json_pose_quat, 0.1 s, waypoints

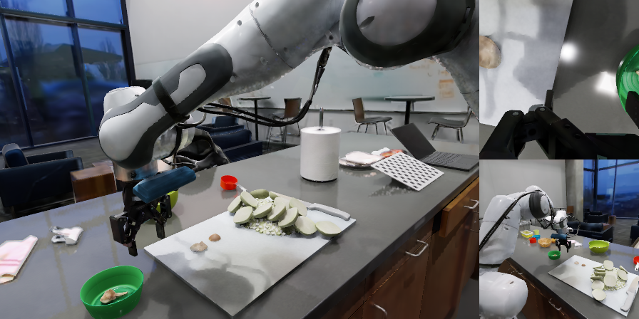R 632 287 82, 0 -2 -100, -26 97 -2, 76. Camera 51 507 429, 73 -64 -26, -67 -74 -4
{"arm": {"position": [0.632, 0.287, 0.082], "rotation": [0.001, -0.130, 0.991, -0.008], "gripper": 0.076}}

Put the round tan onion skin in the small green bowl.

{"arm": {"position": [0.629, 0.261, 0.080], "rotation": [-0.001, -0.038, 0.999, 0.001]}}
